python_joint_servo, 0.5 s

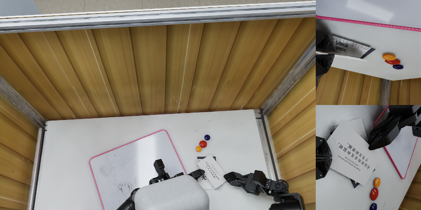R joints 29 -28 -18 -94 0 -10 69, 276 -300 17, 38 71 -60, 88 -47 0, 0. L joints -2 15 -47 -90 102 20 12, 299 -189 31, 34 -86 -39, 25 -31 92, 2. Camera 54 19 1320, 43 -1 -90, -6 -100 -1
right.servo_j([0.504, -0.490, -0.321, -1.634, -0.008, -0.178, 1.199])
right.gripper.move(0.000)
left.servo_j([-0.043, 0.267, -0.822, -1.570, 1.775, 0.341, 0.207])
left.gripper.move(0.002)

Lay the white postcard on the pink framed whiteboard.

right.servo_j([0.503, -0.558, -0.408, -1.729, -0.082, -0.045, 1.277])
left.servo_j([-0.038, 0.281, -0.824, -1.638, 1.793, 0.329, 0.252])
left.gripper.move(0.000)
